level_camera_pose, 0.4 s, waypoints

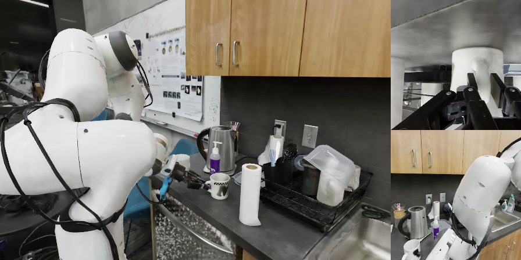R 46 468 887, 89 45 1, -2 1 100, 23. Camera 517, 0 24 97, 100 0 0
R512617472589545501498501600023

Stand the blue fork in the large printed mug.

R511617472589545501498500600037
